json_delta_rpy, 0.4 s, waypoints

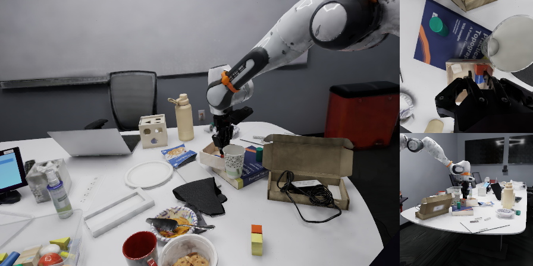R 729 29 115, -4 -1 -100, -35 94 1, 36. Camera 21 593 607, 77 -49 -41, -56 -82 -8

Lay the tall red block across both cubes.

{"arm": {"position": {"x": -8.2, "y": 9.1, "z": 7.5}, "rotation": {"roll": -0.3, "pitch": -0.3, "yaw": 0.5}}}
